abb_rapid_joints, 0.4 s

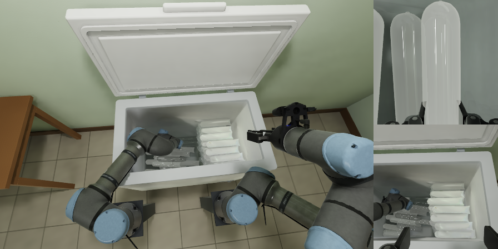R joints -47 -32 -113 -102 72 39, 259 -312 1126, 48 3 -87, 1 -100 -3, 88. L joints 59 22 44 2 75 61, 581 146 75, 44 3 -90, 90 0 44, 40. Camera 78 1 1688, 38 -9 -92, -11 -99 5
T_ROB_R: MoveAbsJ [-47.2,-32.0,-113.0,-101.7,72.4,38.8], vmax, fine, tool0;
T_ROB_R: g_MoveTo 87.6;
T_ROB_L: MoveAbsJ [59.0,22.1,43.7,2.2,75.2,60.9], vmax, fine, tool0;
T_ROB_L: g_MoveTo 40.2;

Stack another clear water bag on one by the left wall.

T_ROB_L: MoveAbsJ [59.0,23.6,41.3,3.1,75.2,60.8], vmax, fine, tool0;
T_ROB_L: g_MoveTo 55.7;
